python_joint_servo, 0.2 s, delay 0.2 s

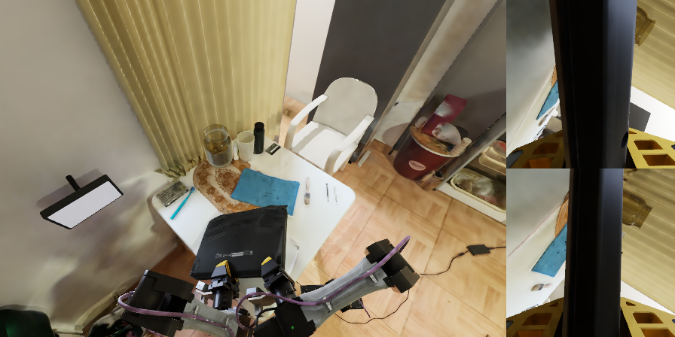R joints 112 79 54 -79 66 -9, 69 -85 190, 88 26 -40, 23 50 84, 26. L joints -107 113 57 -82 -72 103, 87 56 110, 98 -6 -21, 21 46 86, 25. Camera -114 -24 888, 63 -2 -78, -3 -100 0
right.servo_j([1.963, 1.375, 0.941, -1.384, 1.147, -0.153])
right.gripper.move(0.026)
left.servo_j([-1.873, 1.966, 0.998, -1.433, -1.253, 1.793])
left.gripper.move(0.025)

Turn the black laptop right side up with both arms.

right.servo_j([1.711, 1.192, 1.095, -1.112, 1.008, -1.117])
right.gripper.move(0.008)
left.servo_j([-1.792, 1.863, 1.097, -1.501, -1.247, 1.700])
left.gripper.move(0.008)
